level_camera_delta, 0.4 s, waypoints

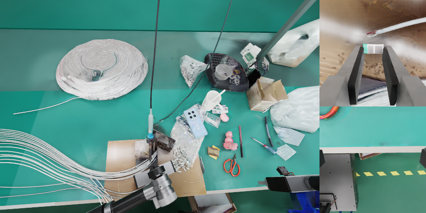R 501 655 -8, -1 100 1, 100 1 5, 82. L 16 752 19, -1 100 0, -93 -1 -36, 15. Camera 773, 5 89 45, 100 -6 0

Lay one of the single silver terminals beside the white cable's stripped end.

L499502500500499501497
